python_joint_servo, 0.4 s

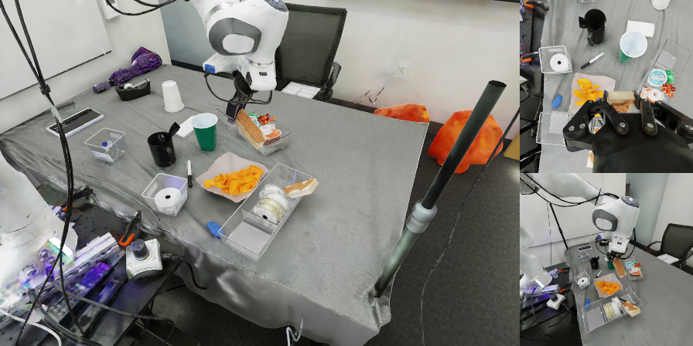R joints -27 20 -6 -107 22 115 41, 530 -250 230, 2 36 -93, 100 5 4, 53. Camera -128 -672 717, 65 34 -68, 46 -89 0
arm.servo_j([-0.471, 0.343, -0.103, -1.865, 0.381, 2.001, 0.717])
arm.gripper.move(0.053)

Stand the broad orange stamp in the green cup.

arm.servo_j([-0.521, 0.418, -0.052, -1.695, 0.574, 1.685, 0.754])
arm.gripper.move(0.012)
